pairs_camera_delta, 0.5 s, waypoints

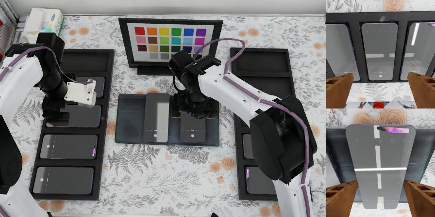R 91 20 900, 1 42 91, 100 4 -3, 75. L -275 -8 859, 3 43 90, -2 90 -43, 88. Camera 863, -2 -42 -91

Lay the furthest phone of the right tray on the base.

R: position x=+1 y=+2 z=+3 rotation rx=-0.1 ry=+0.2 rz=-0.1 grip=-13 | L: position x=+0 y=+0 z=+0
